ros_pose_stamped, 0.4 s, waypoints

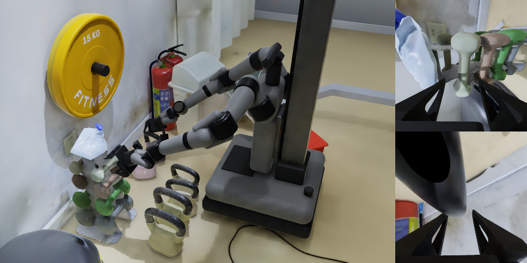R 633 -92 166, 67 -1 -74, 38 87 33, 50. L 509 438 372, 85 1 -53, -53 -1 -85, 70. Camera -276 1480 1393, 31 -77 -56, -93 -37 0
right_pose: {position: {x: 0.6330, y: -0.0921, z: 0.1656}, orientation: {x: 0.244, y: 0.900, z: 0.089, w: 0.351}}
right_gripper: {position: 0.0497}
left_pose: {position: {x: 0.5085, y: 0.4383, z: 0.3722}, orientation: {x: -0.624, y: 0.614, z: -0.339, w: 0.345}}
left_gripper: {position: 0.0701}

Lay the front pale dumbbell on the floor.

right_pose: {position: {x: 0.6282, y: -0.0944, z: 0.1753}, orientation: {x: 0.243, y: 0.901, z: 0.084, w: 0.349}}
right_gripper: {position: 0.0621}
left_pose: {position: {x: 0.5086, y: 0.4384, z: 0.3725}, orientation: {x: -0.624, y: 0.613, z: -0.339, w: 0.345}}
left_gripper: {position: 0.0705}
